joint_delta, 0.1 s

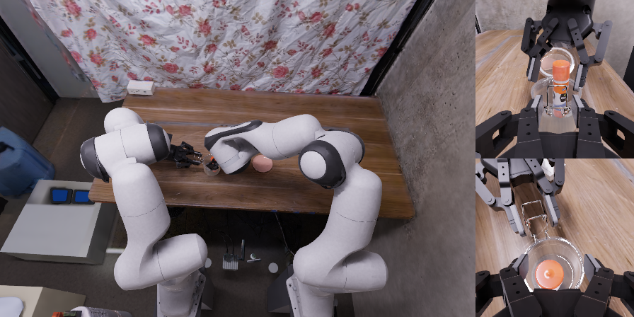R joints -2 36 48 -122 69 185 -151, 496 168 92, 24 58 -78, 93 -37 0, 64. L joints 19 35 5 -116 -62 93 111, 494 236 94, -2 -95 -31, -100 2 -1, 34. Camera -146 45 1141, 53 0 -85, 4 -100 2

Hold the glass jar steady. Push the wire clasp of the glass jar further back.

R500505497494499502501501 L499509501512507489494516
